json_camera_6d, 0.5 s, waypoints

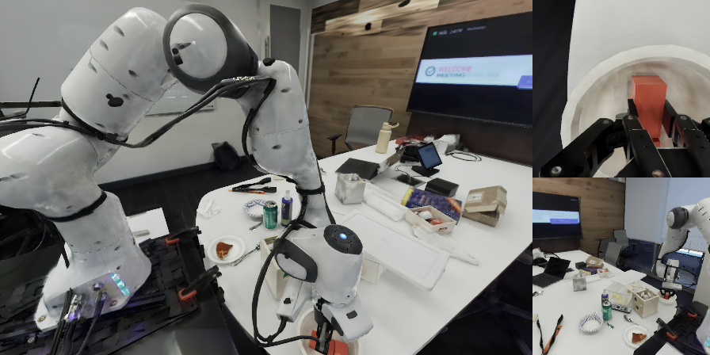R 143 416 545, 0 90 45, 40 -41 82, 29. Camera 649, 0 -90 -44
{"arm": {"position": [0.143, 0.416, 0.545], "rotation": [-0.915, -0.180, 0.362, 0.404, -0.408, 0.819], "gripper": 0.029}}

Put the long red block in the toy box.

{"arm": {"position": [0.137, 0.313, 0.510], "rotation": [-0.915, -0.180, 0.360, 0.403, -0.408, 0.819], "gripper": 0.000}}
